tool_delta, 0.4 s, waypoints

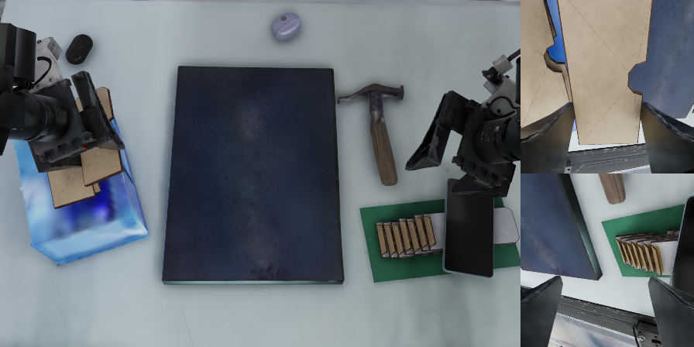R 260 723 308, -35 89 29, 87 43 -25, 83. L -236 692 333, 23 89 39, 91 -34 25, 62. Camera 880, 0 92 39, 100 0 0

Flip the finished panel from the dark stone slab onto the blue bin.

R485578506460480489501 L505440506537503506488
